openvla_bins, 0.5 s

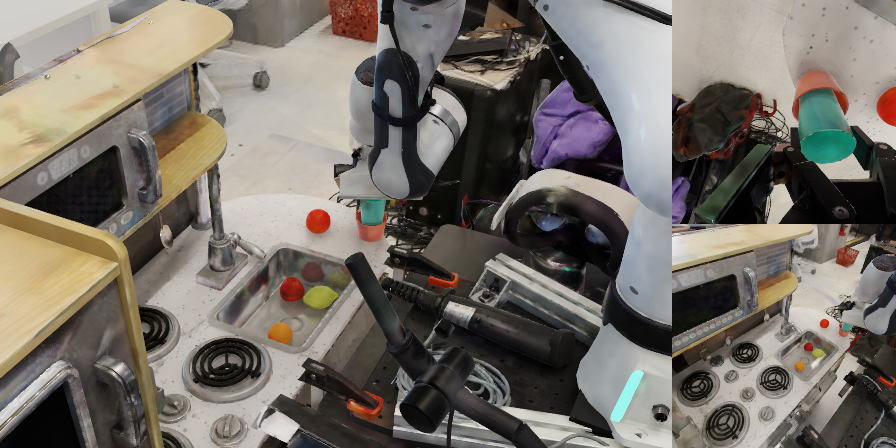R 67 -45 1434, 1 52 85, -100 0 1, 49. Camera 856, 0 -83 -57

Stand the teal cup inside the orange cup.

128 139 136 128 128 128 24
